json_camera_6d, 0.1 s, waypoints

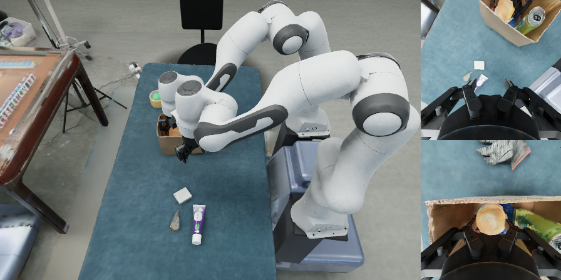R -157 -33 1295, 0 61 79, 100 -7 6, 72. L -57 56 1025, 0 61 79, 81 -47 36, 69. Camera 1101, 0 -61 -79
{"right": {"position": [-0.157, -0.033, 1.295], "rotation": [-0.094, -0.787, 0.609, 0.996, -0.071, 0.061], "gripper": 0.072}, "left": {"position": [-0.057, 0.056, 1.025], "rotation": [-0.589, -0.640, 0.494, 0.808, -0.468, 0.358], "gripper": 0.069}}

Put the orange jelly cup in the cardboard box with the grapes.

{"right": {"position": [-0.153, -0.056, 1.266], "rotation": [-0.107, -0.789, 0.604, 0.994, -0.086, 0.065], "gripper": 0.072}, "left": {"position": [-0.057, 0.056, 1.025], "rotation": [-0.591, -0.640, 0.491, 0.807, -0.469, 0.359], "gripper": 0.069}}
